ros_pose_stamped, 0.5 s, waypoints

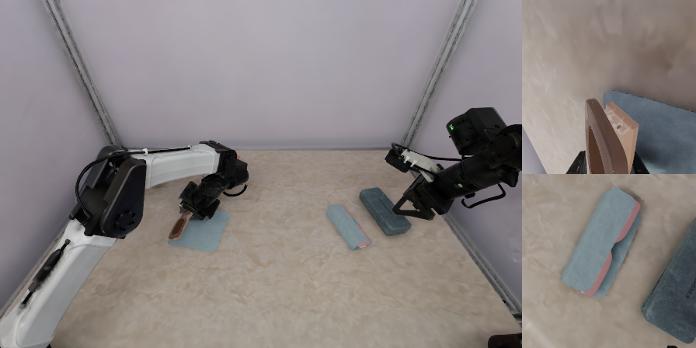R 296 -316 172, 35 37 -86, 71 -70 -1, 59. L 391 218 27, 11 59 -80, -20 -77 -60, 28. Camera -87 3 579, 76 0 -64, 0 -100 0
right_pose: {position: {x: 0.2964, y: -0.3162, z: 0.1725}, orientation: {x: -0.891, y: -0.371, z: -0.241, w: 0.105}}
right_gripper: {position: 0.0595}
left_pose: {position: {x: 0.3909, y: 0.2177, z: 0.0273}, orientation: {x: -0.941, y: 0.115, z: -0.022, w: 0.319}}
left_gripper: {position: 0.0276}

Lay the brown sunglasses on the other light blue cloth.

right_pose: {position: {x: 0.2973, y: -0.3165, z: 0.1724}, orientation: {x: -0.890, y: -0.371, z: -0.244, w: 0.103}}
left_pose: {position: {x: 0.3912, y: 0.2205, z: 0.0283}, orientation: {x: -0.939, y: 0.109, z: -0.029, w: 0.326}}
left_gripper: {position: 0.0232}
